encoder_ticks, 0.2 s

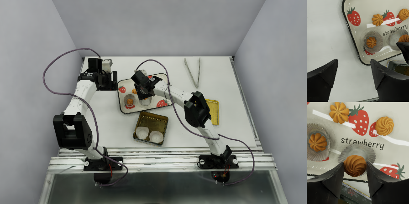R joints 48 136 120 -45 15 24, 386 90 72, 49 18 -85, 35 -93 1, 42. L joints -1 89 76 -42 8 -1, 378 274 170, 56 -16 -82, -9 -99 14, 62. Camera -169 45 952, 50 -1 -86, -1 -100 0
2597,3594,3416,1532,2216,2320,42,2036,3062,2913,1568,2141,2040,62

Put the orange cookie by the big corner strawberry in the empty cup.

2597,3594,3415,1532,2216,2320,28,2036,3062,2913,1568,2141,2040,62
